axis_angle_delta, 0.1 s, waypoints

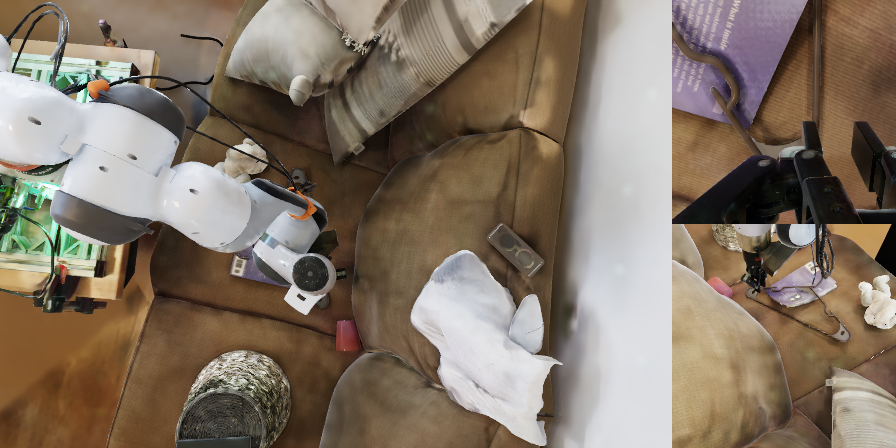R 570 -195 236, 4 2 -100, 97 26 5, 24. Camera 612 -225 1406, -2 15 -99, 100 10 0

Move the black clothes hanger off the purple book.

position: -0.3 0.1 -0.7; rotation: -0.29 0.46 0.84 2.0; gripper: 2.4
